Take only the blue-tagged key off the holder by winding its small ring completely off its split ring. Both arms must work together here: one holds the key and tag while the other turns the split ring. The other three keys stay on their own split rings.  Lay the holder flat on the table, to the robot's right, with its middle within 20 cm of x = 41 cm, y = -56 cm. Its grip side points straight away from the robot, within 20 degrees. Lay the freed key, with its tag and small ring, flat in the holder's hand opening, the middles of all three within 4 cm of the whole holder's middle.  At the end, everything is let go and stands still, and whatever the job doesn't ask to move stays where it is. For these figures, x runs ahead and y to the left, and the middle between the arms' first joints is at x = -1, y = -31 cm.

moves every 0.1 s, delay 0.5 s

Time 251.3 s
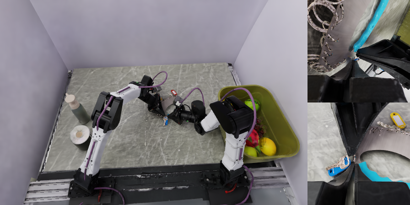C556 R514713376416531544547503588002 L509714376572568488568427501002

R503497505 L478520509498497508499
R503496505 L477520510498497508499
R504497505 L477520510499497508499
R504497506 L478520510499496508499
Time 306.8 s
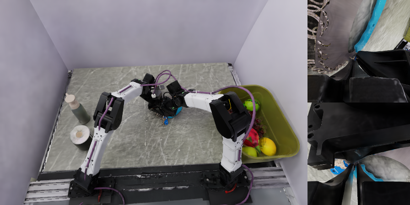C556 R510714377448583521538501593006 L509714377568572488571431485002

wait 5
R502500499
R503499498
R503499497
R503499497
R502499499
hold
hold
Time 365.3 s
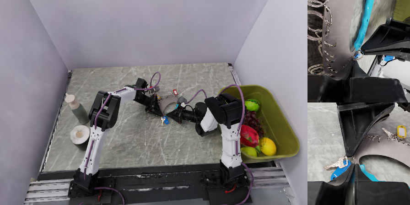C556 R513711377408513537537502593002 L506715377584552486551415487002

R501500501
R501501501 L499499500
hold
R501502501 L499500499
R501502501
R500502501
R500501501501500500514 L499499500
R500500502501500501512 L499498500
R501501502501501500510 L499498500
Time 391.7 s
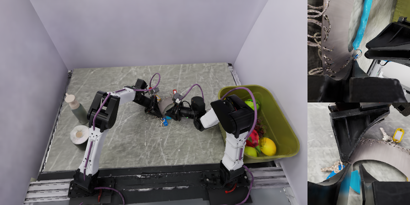C556 R510706378413533536538499592014 L506714375584552486551415488002

R502507489486499471500 L499502499
R503509488486499471500 L499502499
R504515487484499471500 L499503499
R506520485483500470500 L499502499
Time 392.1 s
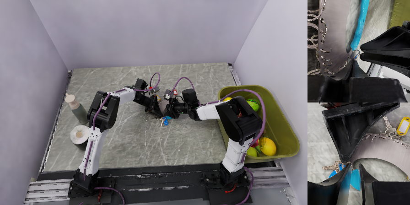C556 R509709378423556532539500592014 L506714375585551487550414487002

R507521484483500470500 L499502499
R507517485484500470500 L499502499
R508513485487499477500 L499502499
R509510486491499484500 L499503499
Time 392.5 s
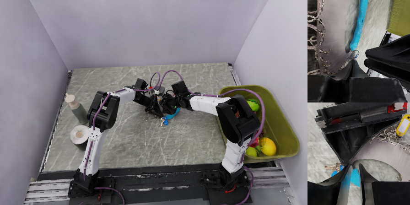C556 R507707380441577526538498592014 L507714375585551487549414487002

R510510484493499490500 L499502499
R506508488495499494500 L499502499
R501506492497498497500 L499502499
R499505494498498498500 L499502499
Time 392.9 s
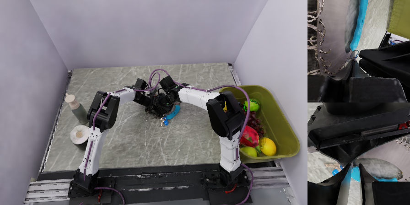C556 R506710380459589518539499592014 L507714375585551487550414487002

R497505496 L499502499
R497503497 L499502499
R498502499 L499502499
L499502499
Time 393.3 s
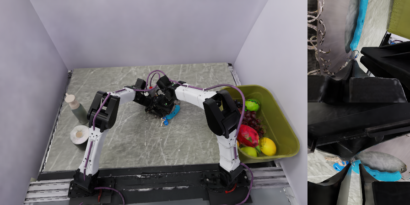C556 R509711377466593515539500592014 L507714375585551487550414487002

R499498502 L499502499
R499498502 L499502499
R499498502 L499502499
L499502499
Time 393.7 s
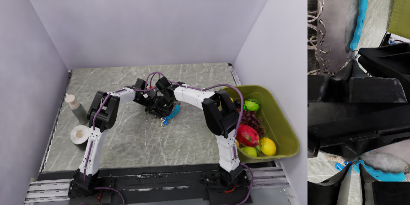C556 R509713376467594512538501593014 L507714375585551487550414487002

L499502499
L499502499
L499502499
hold
hold
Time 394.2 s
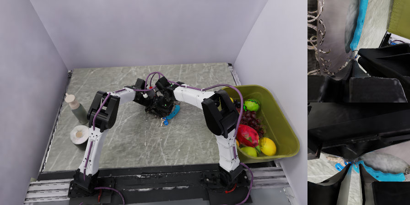C556 R508712376467594513538501593014 L506714375585551486550414487002

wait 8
R500500500
R501500499
R501502499
R502503499
R501503499
R501504499
R501504498
R501504498
R501505497
R502504497
R502505497
R502505496
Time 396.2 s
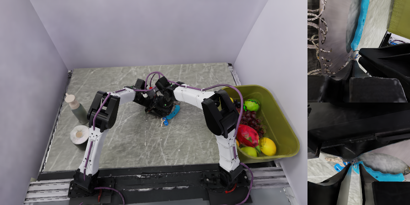C556 R508712377467593513538500593014 L506714375585551486550414487002

R502504496
R501502498
hold
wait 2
R501500499500500500495
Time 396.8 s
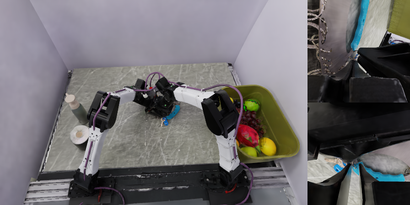C556 R509713376467593513538500593014 L506714375585551486550414487002

R502500499500500500495
R502500499500500500495
R501499499500500500495
R500498499500500500495
R500498499500500500495
R500498500500500500495
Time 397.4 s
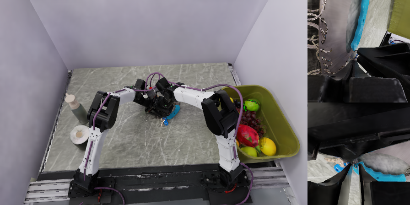C556 R509714376467594513537501593009 L506714375585551486550414487002

R500498500
R500498500500500500507
R500498500
R500498500
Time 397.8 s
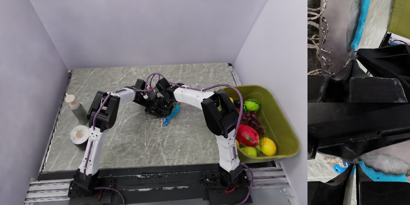C556 R509714376467594513537500593004 L506714375585551486550414488002

R500498500
R500498500
R500498500
hold
hold
hold
R500498500
hold
hold
hold
hold
hold
R500498501
R499498501
R499498501
R499498501
R499498501
R499498501
R499498501
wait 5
R501498500503500506500
R502497500505500512500
R501497499508500517500
